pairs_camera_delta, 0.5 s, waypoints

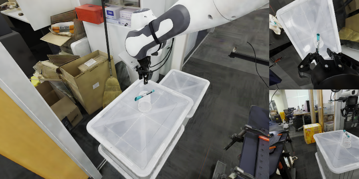R 47 -52 763, 6 72 69, -51 -57 65, 46. Camera 729, -5 -72 -70

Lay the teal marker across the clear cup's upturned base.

position x=+0 y=+0 z=+3 rotation rx=+0.5 ry=-0.6 rz=-0.6 grip=-1
